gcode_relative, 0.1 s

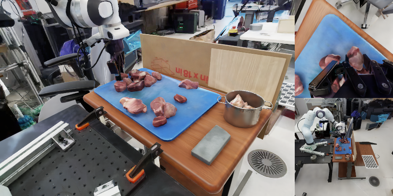R 523 270 42, -1 1 -100, 78 62 0, 40. Camera 169 -349 358, 52 66 -54, 73 -67 -11

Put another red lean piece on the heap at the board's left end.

G91 G1 X-0.3 Y0.2 Z-2.6 A0.0 B0.0 C0.0 S0.9
